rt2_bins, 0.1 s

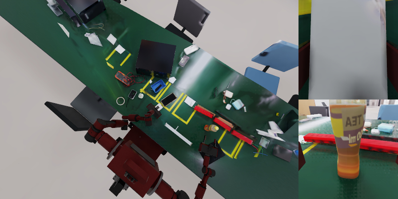R 556 -440 133, 93 34 -14, 34 -94 -1, 92. L 484 138 23, 46 -8 -89, -17 -99 1, 63. Camera 288 94 1472, 15 12 -98, 62 -79 0

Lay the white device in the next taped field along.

0 128 128 128 128 128 128 1 128 128 133 128 128 128 194
